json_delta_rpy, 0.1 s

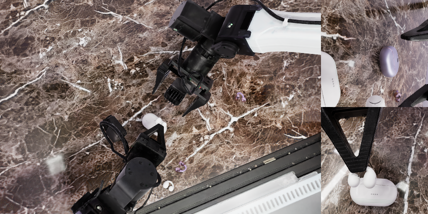R 247 16 90, -38 73 -57, 85 51 10, 82. L 196 68 86, 57 -63 -53, 21 -52 83, 5. Camera 124 88 753, 17 -7 -98, -38 -93 0

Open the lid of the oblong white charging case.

{"right": {"position": {"x": 2.5, "y": -1.5, "z": -6.2}, "rotation": {"roll": 0.2, "pitch": 0.6, "yaw": -0.5}, "grip": 0.87}, "left": {"position": {"x": -2.2, "y": 2.9, "z": -2.3}, "rotation": {"roll": 0.3, "pitch": 0.7, "yaw": -0.1}, "grip": 0.00}}
